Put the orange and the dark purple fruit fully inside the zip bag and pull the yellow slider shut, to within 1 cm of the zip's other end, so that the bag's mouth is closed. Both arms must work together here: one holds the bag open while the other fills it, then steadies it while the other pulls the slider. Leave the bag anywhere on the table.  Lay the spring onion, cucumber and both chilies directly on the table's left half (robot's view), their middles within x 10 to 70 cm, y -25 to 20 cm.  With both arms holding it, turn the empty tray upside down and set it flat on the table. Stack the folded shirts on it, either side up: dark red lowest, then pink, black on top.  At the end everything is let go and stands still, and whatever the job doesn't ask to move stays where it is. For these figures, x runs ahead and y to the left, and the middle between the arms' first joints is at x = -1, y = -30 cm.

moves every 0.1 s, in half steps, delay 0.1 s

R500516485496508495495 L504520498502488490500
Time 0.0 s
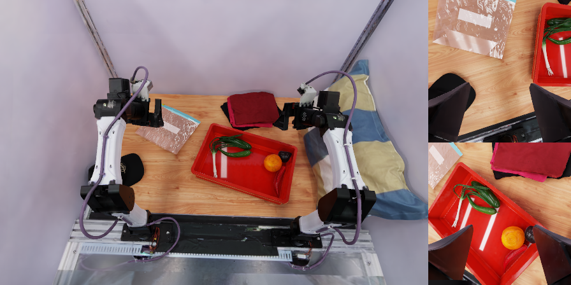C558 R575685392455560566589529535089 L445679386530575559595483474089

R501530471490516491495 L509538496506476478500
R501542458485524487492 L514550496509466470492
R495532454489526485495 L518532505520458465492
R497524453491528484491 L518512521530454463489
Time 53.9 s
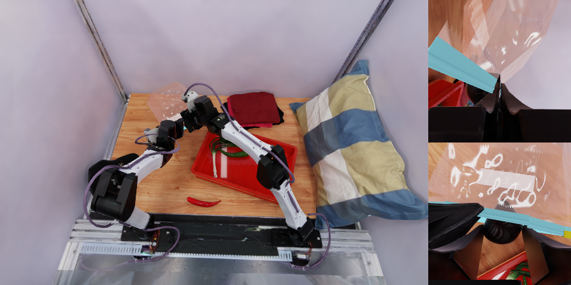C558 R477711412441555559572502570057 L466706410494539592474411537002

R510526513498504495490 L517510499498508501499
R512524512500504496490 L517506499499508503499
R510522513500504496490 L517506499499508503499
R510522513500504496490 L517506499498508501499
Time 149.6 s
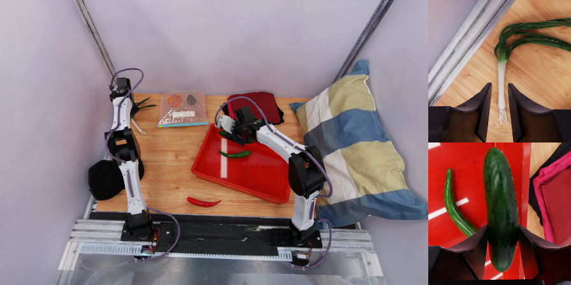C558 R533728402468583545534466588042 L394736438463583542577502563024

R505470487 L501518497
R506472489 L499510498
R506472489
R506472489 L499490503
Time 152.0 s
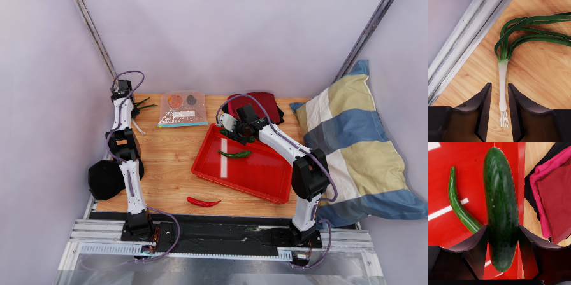C558 R534723400467583546535466587042 L395740438464584540577503563024

R500506500 L500492500
R478506479496498500490 L510488493503510501500
R455506458494498501490 L520486485504520500500
R437506440490498502490 L528484479504528500500
R454506450492500501490 L523478498509526500500
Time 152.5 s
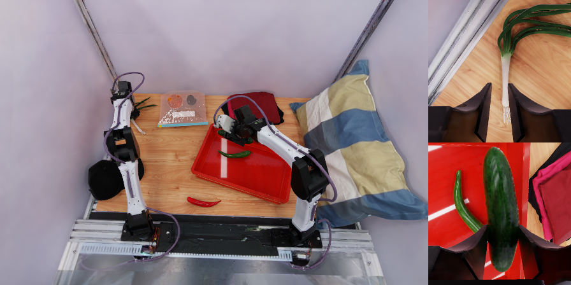C558 R529723397466583545534466588042 L396739434465585539579504562024

R463506446489504500490 L526478510512530501500
R469504444489506500490 L531490506509532500500
R459502433487506499490 L540502491504538498500
R468502442489504500490 L533502494501530497500
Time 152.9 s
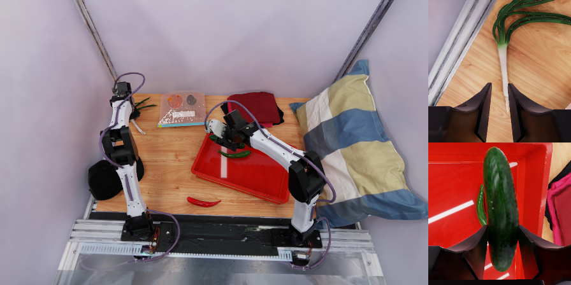C558 R520724390464583542533469589042 L398735432468583546585503553024

R467498440489504500490 L532494499504532498506
R468496442489506500490 L532490499505534498506
R458494435489506500490 L540496487504538498500
R467492445491504500490 L534498494504532498500
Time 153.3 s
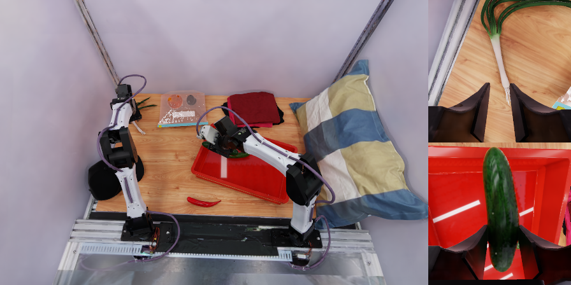C558 R513725382463585538533474591042 L402734429475583549590502543030

R461488447492504501490 L534494498504534498500
R462486453492506501490 L536494497504536498500
R452482447491506504490 L540500487503540497500
R459486457493504503490 L535502489501532497500
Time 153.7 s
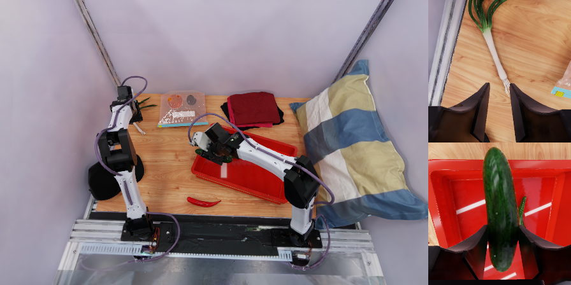C558 R505724373462586534532477592042 L405732426480582553595502532030

R459492452492504501490 L536498493503534497500
R459496452491506500490 L537496495504536498500
R449494444489506500490 L544500485503540497500
R460494454491504500490 L537502490501532497500
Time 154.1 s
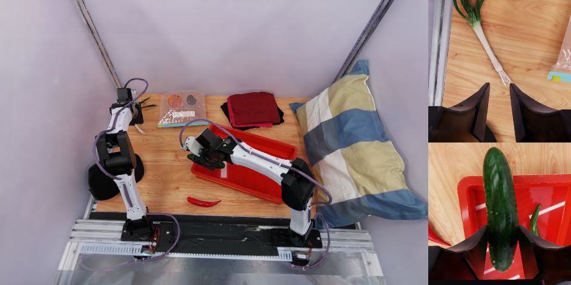C558 R497724365460586532532481593042 L409731423487582556598501521030

R462494453491504500490 L538498492503534497500
R462494453491506500490 L540498491503536497500
R452494445491506500490 L545502482503540497500
R441500434489504500490 L548500479503542497506
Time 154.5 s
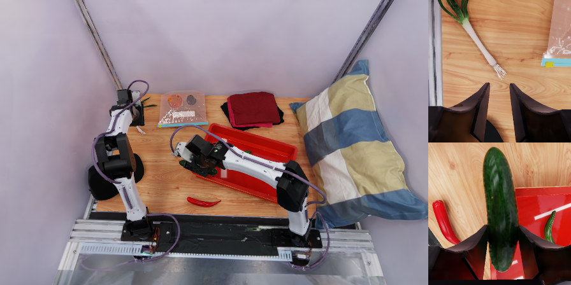C558 R489723357459587528532485593042 L412729420494582557600501509030

R442506432489504500490 L549496483503544497506
R444510437489506500490 L549496483503544497500
R447518440488506499490 L549498483503544497500
R446524443489506500490 L550502476502546495500
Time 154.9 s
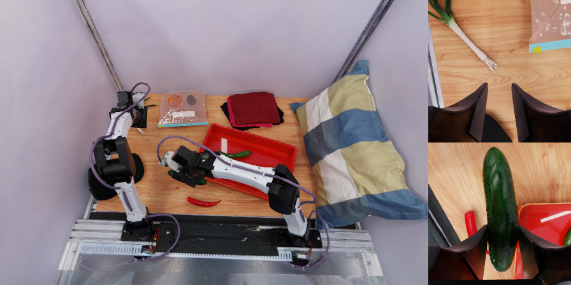C558 R477725346457587523531490594042 L417727417503581559600501494036

R446528443489506500490 L552502475500546496500
R450536446489506500490 L552502475499546494500
R446536447490506502490 L553504472499546494500
R443538451491504504490 L555508467497546493500
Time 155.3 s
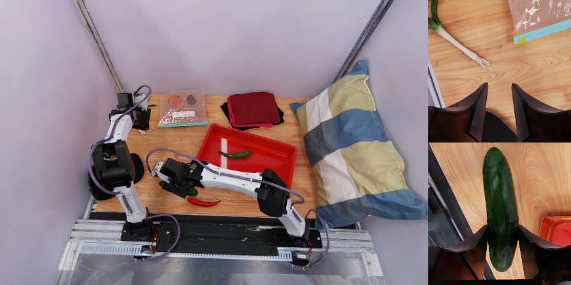C558 R469731336458589519531495595042 L422724414512579560597502477036

R442542453492504506490 L557508462495548493500
R440548459492504508490 L561506460495550493500
R451536469495504509490 L556508464497544493500
R465538485497504508490 L560506458497548493506
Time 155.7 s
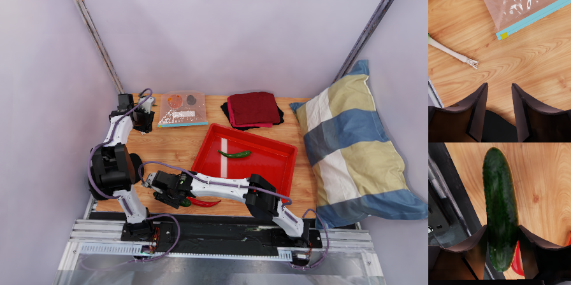C558 R462740328459590515532499595042 L427722410522578558592502461036

R475540498500504509490 L562506453494552492506
R483528505500502509490 L567502449494558492505
R493526505 L572502446494560492500
R499518503500502500514 L574502444496562491500
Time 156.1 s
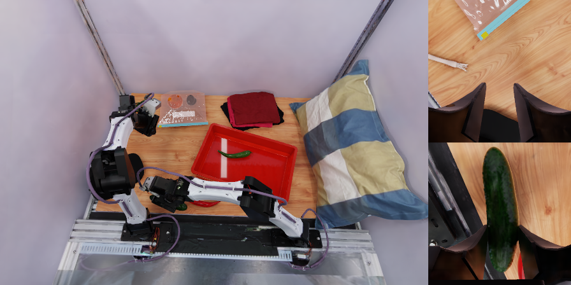C558 R458745326455588515533500595042 L433720405533578553583503444042

R501512502499502498513 L575502441496562491500
R503510503499502498513 L589510448493552490500
R505510502 L603518455493542488500
R505508502 L615524463491534489500
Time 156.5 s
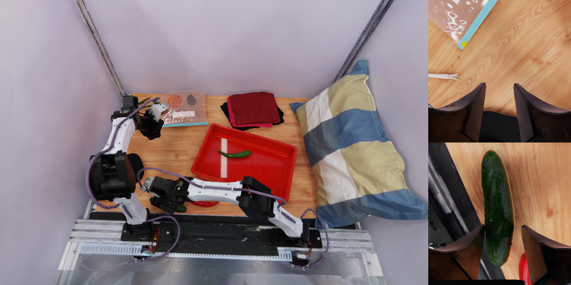C558 R458746326455588515533501594054 L441717399543578546568505427042

R505506502 L592524470491526489500
R509478500 L587520479493520488500
R511450500 L585518484495516489500
R513422499 L599520482495516489500
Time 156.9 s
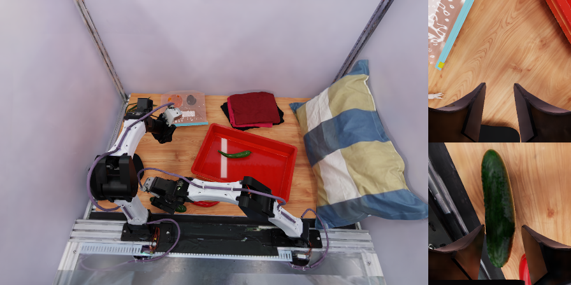C558 R458746326455588515533501594054 L455719395549578539558503419042

R509418500 L586518486493514490500
R522408506 L582518488494512492500
R543410509 L578520490494510492500
R565406513 L588522487493512494500
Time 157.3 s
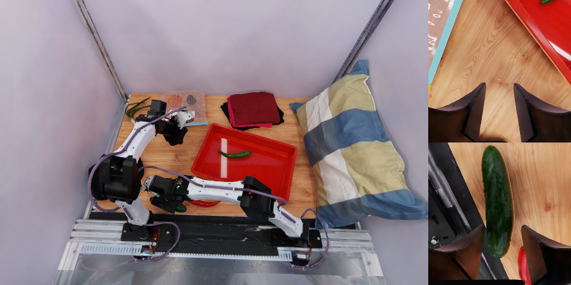C558 R460743326458589515533500594054 L468719393554576535552503414042

R558414512 L578524488493510494500
R563424518501498506500 L578524488493510494500
R570442520 L577528490491510495500
R586454517 L588532487489512496500
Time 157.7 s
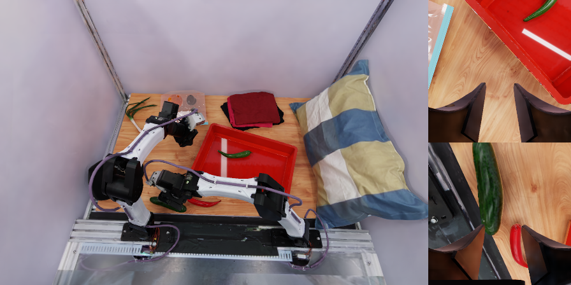C558 R468735327458589515535501594054 L479719391557575533547503412042

R561452515502494505500 L578536488489512496500
R554446518504494509500 L580538493489510496500
R554448518505492511500 L581536499490510498500
R571456517504492509500 L593536498490512498500
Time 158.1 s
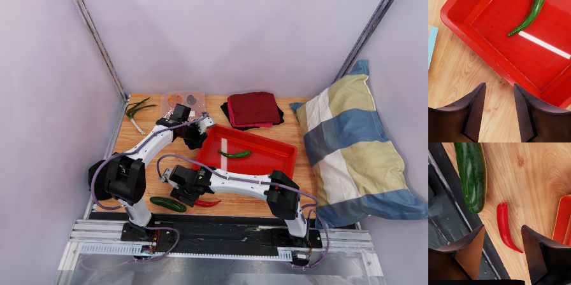C558 R480733330460590515536501593054 L490720388560575529541503409042

R557458514504494509500 L583530501492512497500
R555456520505494511495 L584526502494510496500
R555460520505492511495 L584524502494510496500
R570466520504492509500 L597524503495512498500
